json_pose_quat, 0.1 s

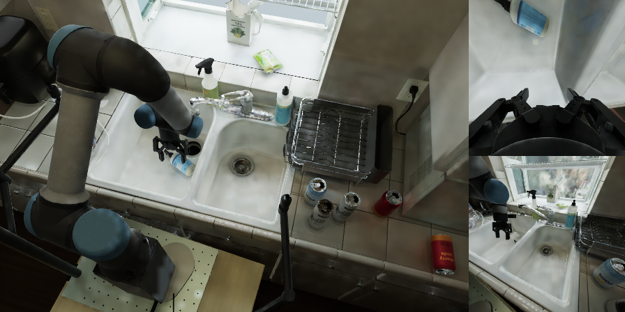R 427 42 21, -47 -15 -87, 5 -99 14, 85. Camera -156 -377 1210, 48 14 -86, 26 -97 0
{"arm": {"position": [0.427, 0.042, 0.021], "rotation": [0.076, 0.967, 0.008, -0.243], "gripper": 0.085}}

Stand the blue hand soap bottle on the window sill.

{"arm": {"position": [0.457, 0.077, -0.018], "rotation": [0.115, 0.956, 0.194, -0.185]}}
